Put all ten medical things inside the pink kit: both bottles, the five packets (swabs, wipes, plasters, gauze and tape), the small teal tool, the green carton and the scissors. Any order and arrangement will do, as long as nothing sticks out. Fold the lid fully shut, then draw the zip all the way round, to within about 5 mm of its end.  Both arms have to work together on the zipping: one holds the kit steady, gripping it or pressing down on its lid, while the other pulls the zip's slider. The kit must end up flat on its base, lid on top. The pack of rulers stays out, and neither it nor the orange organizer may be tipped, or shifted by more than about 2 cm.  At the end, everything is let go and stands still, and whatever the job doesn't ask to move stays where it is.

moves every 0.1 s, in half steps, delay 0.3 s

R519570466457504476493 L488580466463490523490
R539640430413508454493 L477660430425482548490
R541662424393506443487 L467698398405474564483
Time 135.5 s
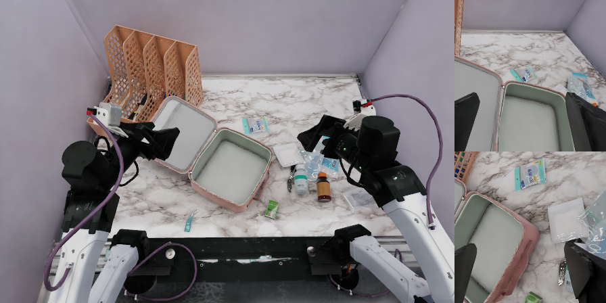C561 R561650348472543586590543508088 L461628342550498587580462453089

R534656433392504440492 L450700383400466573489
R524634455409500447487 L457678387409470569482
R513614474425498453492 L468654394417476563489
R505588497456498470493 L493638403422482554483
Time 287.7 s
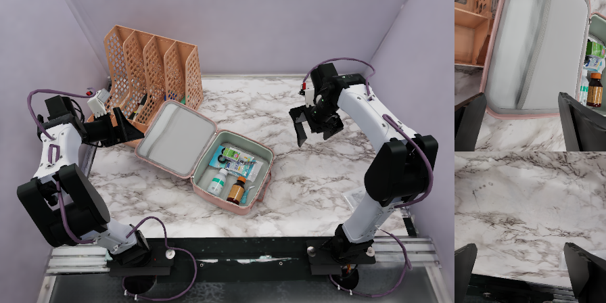C561 R569678363495598518596500528088 L428668362556558560580444479074

L616422423500492554492
L612430420502488556495
L614440414506488557495
L610446411512488557500
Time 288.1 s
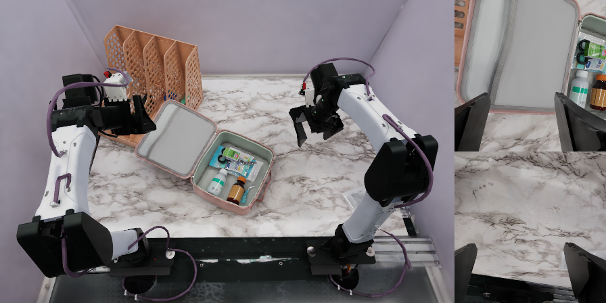C561 R569678363495598518596500528088 L442653360540567563592468477066

L613462408513492551500
L611474407514494547500
L610496411512494540500
L608510411511498538500
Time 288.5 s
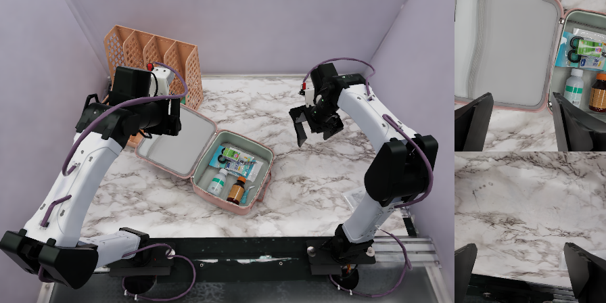C561 R569678363495598518596500528088 L463644354523571566596493473061

L600524411512498534507
L594528411512500532507
L587536415515500531511
L582540416515502531506
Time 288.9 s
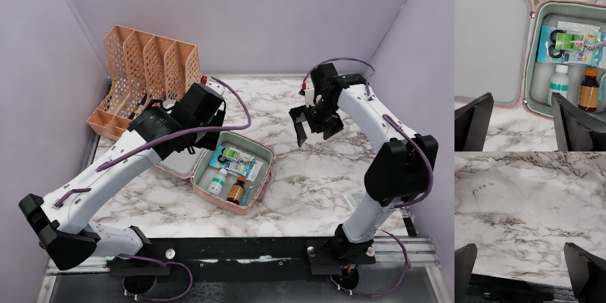C561 R569678363495598518596500528088 L485647346512572568595513470062

L571550419515504531509
L564556422515506531505
L547550425515508529506
L537540431516508527500
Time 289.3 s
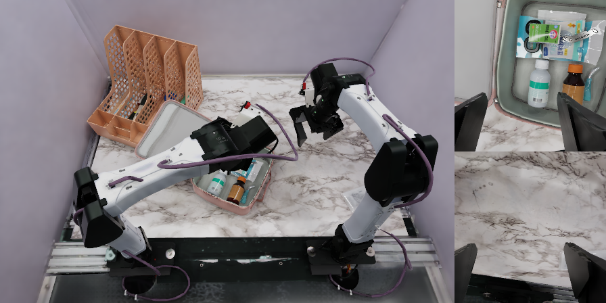C561 R569678363495598518596500528088 L502660340501573569591527469073

L527524437515510523500
L520512441516510519500
L520500441514510516500
L522494440515512514500
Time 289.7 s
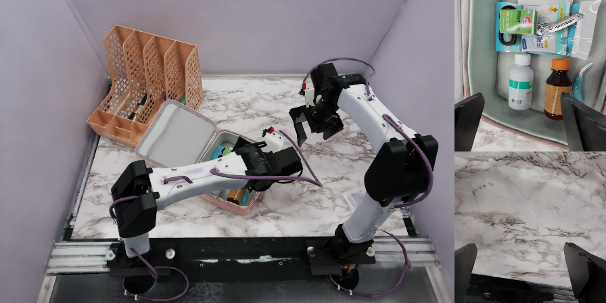C561 R569678363495598518596500528088 L510674336492572568586539469079

L528484435513512512500
L528476433514512510500
L529466431512514509500
L522460431513514512500
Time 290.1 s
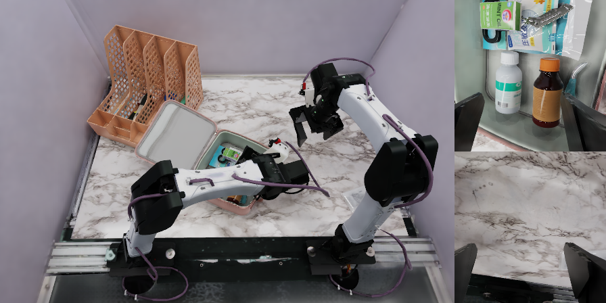C561 R569678363495598518596500528088 L514685334485571568583546470079

L519448427509516515500
L514436423506516516500
L509414426505516512500
L504394429506516510500
